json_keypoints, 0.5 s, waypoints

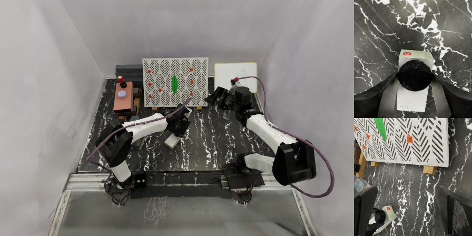R 348 -200 178, 84 38 -38, 10 -81 -58, 90. L 238 12 58, 33 -27 -91, -63 -77 0, 50. Camera -150 46 852, 52 -4 -86, -11 -99 -2
{"right": {"points": [246.6, -245.3, 224.0, 342.1, -155.2, 209.8, 353.5, -244.6, 146.4]}, "left": {"points": [198.2, 43.9, 166.2, 215.4, -15.2, 57.5, 259.6, 38.6, 57.5]}}

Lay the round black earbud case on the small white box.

{"right": {"points": [246.6, -245.3, 224.1, 342.2, -155.2, 210.0, 353.5, -244.6, 146.5]}, "left": {"points": [198.4, 44.0, 166.0, 209.8, -22.3, 57.3, 265.7, 45.8, 57.3]}}
